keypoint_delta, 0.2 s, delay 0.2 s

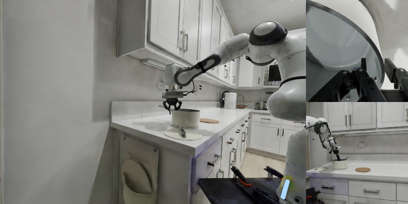R 150 108 906, 13 95 28, -97 7 22, 32. Camera 192, 0 4 100, 100 -4 0

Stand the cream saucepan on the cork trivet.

R499503499464502513527496499
